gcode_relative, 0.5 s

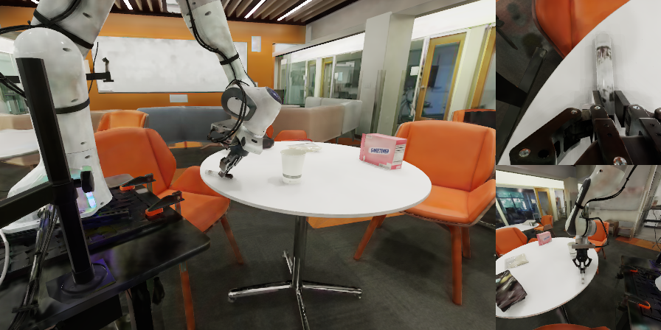R 450 4 19, -20 53 -82, 94 34 0, 19. Camera -75 -717 332, 64 71 -30, 74 -67 0

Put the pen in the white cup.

G91 G1 X6.0 Y-6.8 Z50.0 A-3.1 B-1.4 C0.0 S0.0
